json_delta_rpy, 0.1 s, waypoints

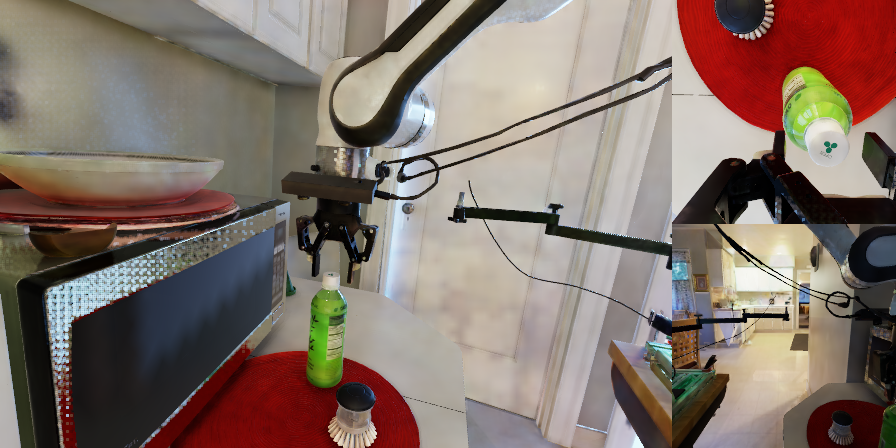R 623 -61 211, 0 0 -100, 100 3 0, 61. Camera 440 497 428, 31 -93 -21, -94 -33 7

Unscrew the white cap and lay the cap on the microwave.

{"arm": {"position": {"x": 2.2, "y": -2.3, "z": -2.1}, "rotation": {"roll": -0.5, "pitch": 0.1, "yaw": -0.1}, "grip": 0.68}}
